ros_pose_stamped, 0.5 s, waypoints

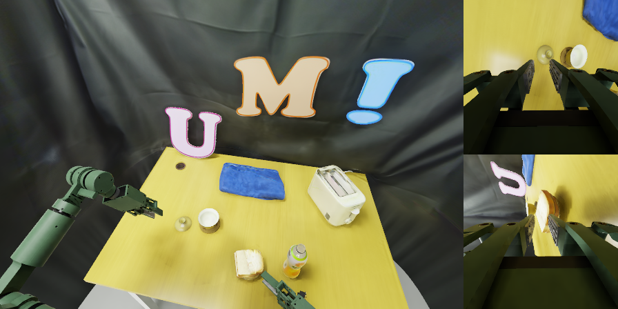R 376 -122 80, 73 61 -31, -24 -20 -95, 26. L 589 299 158, 23 -34 -91, 6 -93 36, 28. Base. Camera 113 2 923, 73 0 -68, 0 -100 0
right_pose: {position: {x: 0.3763, y: -0.1222, z: 0.0798}, orientation: {x: -0.732, y: 0.343, z: -0.250, w: 0.533}}
right_gripper: {position: 0.0259}
left_pose: {position: {x: 0.5892, y: 0.2986, z: 0.1583}, orientation: {x: 0.976, y: 0.053, z: 0.110, w: 0.178}}
left_gripper: {position: 0.0275}
base: {forward: 0.0000, left: 0.0000, turn_left: 0.000}

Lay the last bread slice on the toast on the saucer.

right_pose: {position: {x: 0.3398, y: -0.1526, z: 0.1345}, orientation: {x: -0.732, y: 0.340, z: -0.252, w: 0.534}}
right_gripper: {position: 0.0698}
left_pose: {position: {x: 0.5891, y: 0.2980, z: 0.1585}, orientation: {x: 0.977, y: 0.054, z: 0.110, w: 0.176}}
left_gripper: {position: 0.0282}
base: {forward: -0.0001, left: 0.0000, turn_left: -0.001}
